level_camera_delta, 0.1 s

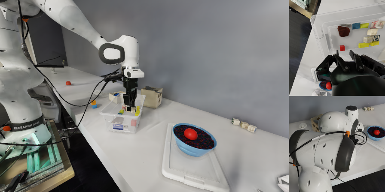R -61 254 549, 2 100 -2, 24 2 97, 50. Camera 370, 1 32 95, 100 -5 0

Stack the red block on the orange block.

R502511502501502499501
